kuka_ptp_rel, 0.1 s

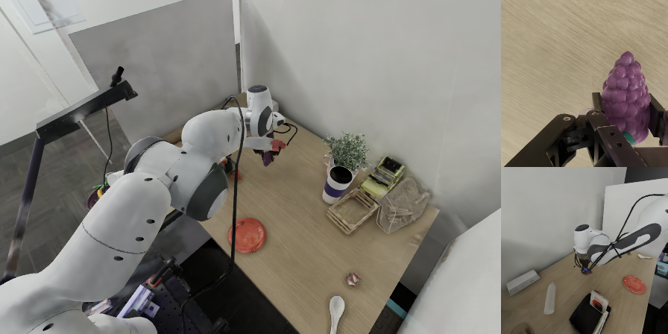R joints 8 63 13 -61 -25 123 -2, 760 182 72, 7 -15 -99, -47 87 -17, 40. Camera 212 -241 868, 45 43 -78, 70 -72 0

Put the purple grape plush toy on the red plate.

PTP_REL {A1 0.01, A2 0.05, A3 0.00, A4 0.12, A5 0.01, A6 -0.06, A7 -0.02}
GRIP(0.2)
